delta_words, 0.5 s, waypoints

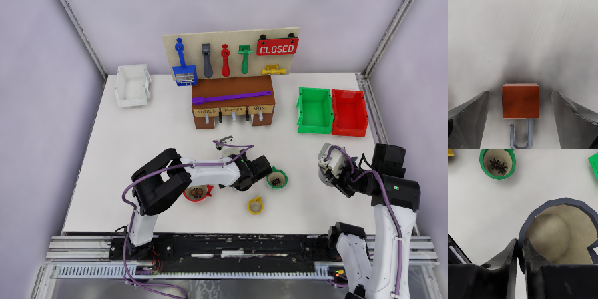R 278 760 325, -50 69 53, 55 -22 81, 8. L -5 937 426, -25 71 65, 93 -1 37, 68. Camera 957, -2 87 49, 100 3 0

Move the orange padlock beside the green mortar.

R right 0 tipaway 0 close 8 L right 1 tipaway 0 close 40
